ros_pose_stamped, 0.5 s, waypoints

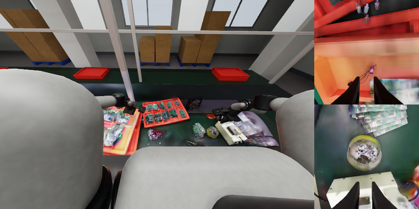R 389 -373 173, 0 10 -100, 100 2 0, 13. L 494 245 125, 16 1 -99, -96 24 -15, 16. Base. Camera 63 61 669, 70 -1 -72, 0 -100 1
right_pose: {position: {x: 0.3887, y: -0.3726, z: 0.1730}, orientation: {x: -0.698, y: -0.714, z: -0.036, w: 0.034}}
right_gripper: {position: 0.0135}
left_pose: {position: {x: 0.4943, y: 0.2453, z: 0.1255}, orientation: {x: -0.615, y: 0.784, z: -0.045, w: 0.067}}
left_gripper: {position: 0.0156}
base: {forward: 0.0000, left: 0.0000, turn_left: 0.000}

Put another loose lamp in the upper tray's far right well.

right_pose: {position: {x: 0.3888, y: -0.3728, z: 0.1731}, orientation: {x: -0.699, y: -0.714, z: -0.036, w: 0.033}}
right_gripper: {position: 0.0144}
left_pose: {position: {x: 0.3747, y: 0.1096, z: 0.1048}, orientation: {x: -0.766, y: 0.642, z: -0.022, w: 0.029}}
left_gripper: {position: 0.0207}
